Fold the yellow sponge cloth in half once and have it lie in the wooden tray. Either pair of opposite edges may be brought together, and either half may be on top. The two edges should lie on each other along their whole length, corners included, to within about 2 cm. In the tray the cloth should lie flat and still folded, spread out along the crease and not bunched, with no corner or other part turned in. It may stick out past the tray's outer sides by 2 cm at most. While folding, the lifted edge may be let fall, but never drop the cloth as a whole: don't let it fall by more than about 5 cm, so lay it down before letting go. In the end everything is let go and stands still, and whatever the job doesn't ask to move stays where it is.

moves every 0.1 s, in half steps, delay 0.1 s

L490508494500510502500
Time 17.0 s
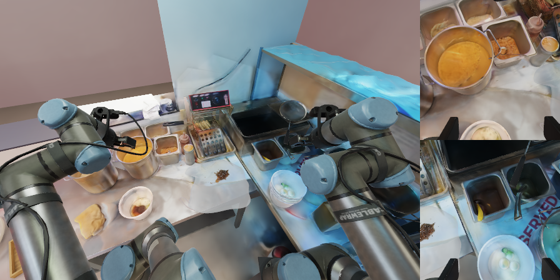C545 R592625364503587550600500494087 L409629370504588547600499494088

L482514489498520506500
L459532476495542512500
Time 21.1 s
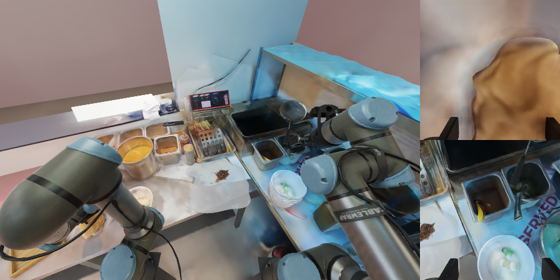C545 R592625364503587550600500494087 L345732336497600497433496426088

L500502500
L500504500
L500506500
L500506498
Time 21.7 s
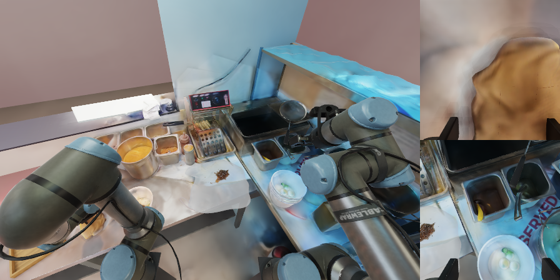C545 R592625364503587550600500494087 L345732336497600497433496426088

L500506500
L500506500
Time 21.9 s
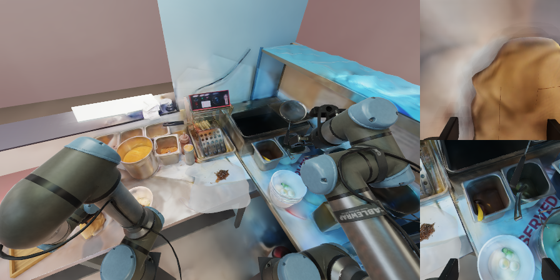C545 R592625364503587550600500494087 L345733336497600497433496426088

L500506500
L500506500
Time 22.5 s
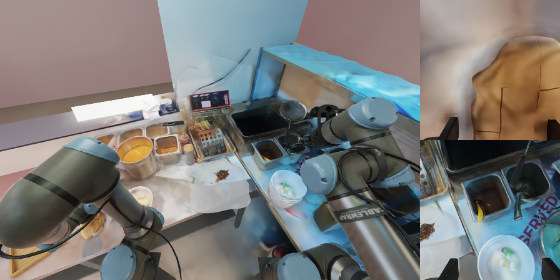C545 R592625364503587550600500494087 L345734336497600497433496426088

hold
L490496494
L483494487500502500500
L465496474500508502500
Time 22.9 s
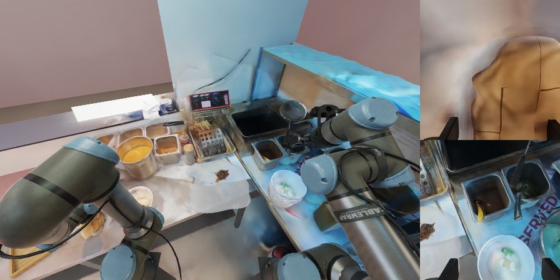C545 R592625364503587550600500494087 L344733335497600497433496426088

L454498466500514502500
L444500459500518502500
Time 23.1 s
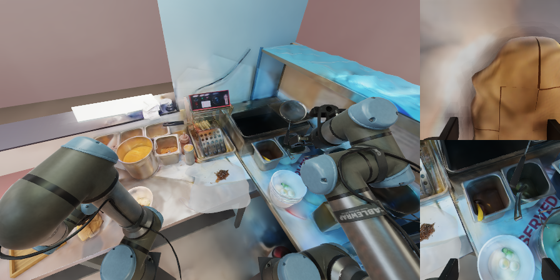C545 R592625364503587550600500494087 L341733333496600497431495427088

L446500457498518500500
L454500464498512500500
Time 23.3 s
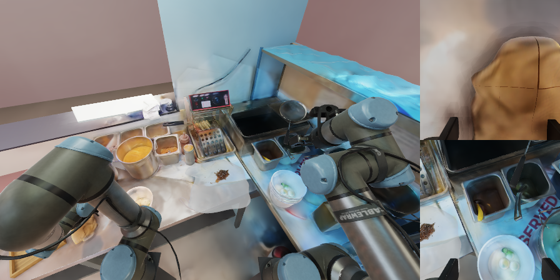C545 R592625364503587550600500494087 L335733328496600497426495433088

L461500468
L469500473
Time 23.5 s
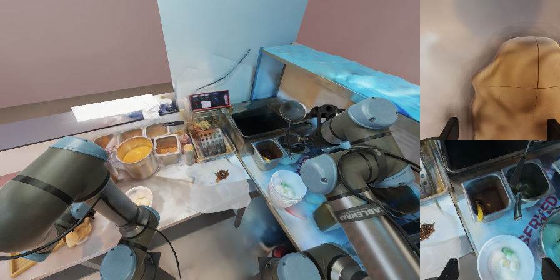C545 R592625364503587550600500494087 L331733325496600496425494434088

L471500475
L483498485
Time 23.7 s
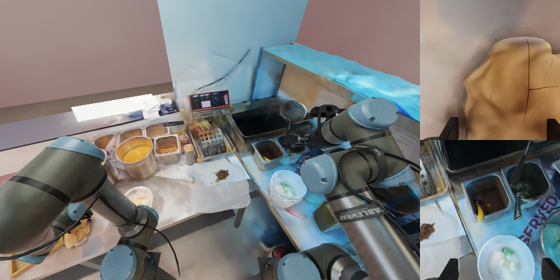C545 R592625364503587550600500494087 L329733323496600496425494434088

L490498494
L492498494500500500488
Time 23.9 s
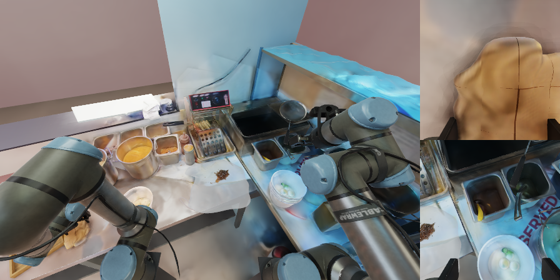C545 R592625364503587550600500494087 L328733322496600496425494434088

L486498489500500500488
L488498489500500500489
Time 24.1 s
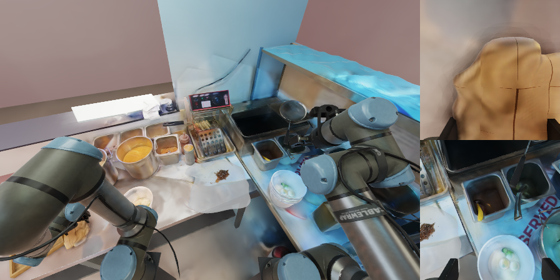C545 R592625364503587550600500494087 L327732321496600496425494434077

L494500494
L502498502
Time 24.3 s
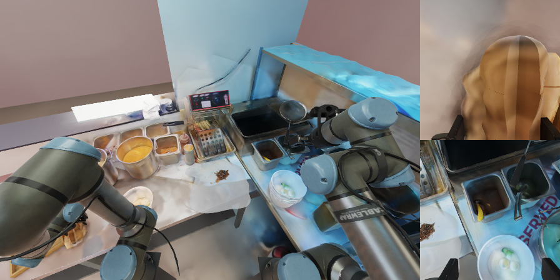C545 R592625364503587550600500494087 L326732321496600496425494434076

L506494506
L508480506504500496500
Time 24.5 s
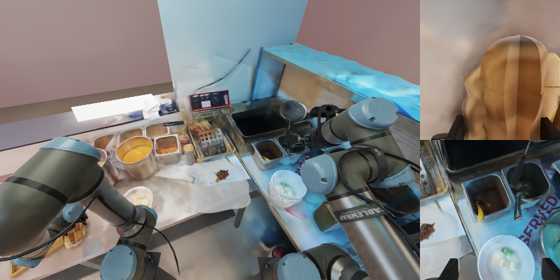C545 R592625364503587550600500494087 L326732321496600496425494434076

L506466504508500490500
L496466498508500492500
